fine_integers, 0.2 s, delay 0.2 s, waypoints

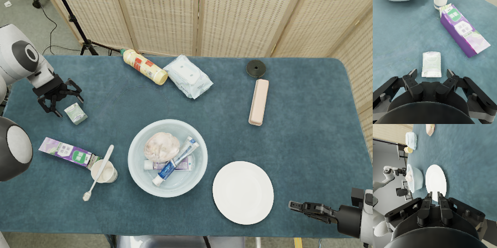R 299 -335 107, 20 80 -57, -15 -55 -82, 16. L 579 476 24, -33 -34 -88, -72 69 0, 85. Camera 234 -8 851, 37 4 -93, 11 -99 0
29910,-33505,10685,-21614,2853,-1344,1563,57853,47601,2385,10515,-24588,2630,8456

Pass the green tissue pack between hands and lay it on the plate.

29901,-33450,10537,-21585,2805,-1456,1974,57804,47673,2416,10544,-24586,2656,8053
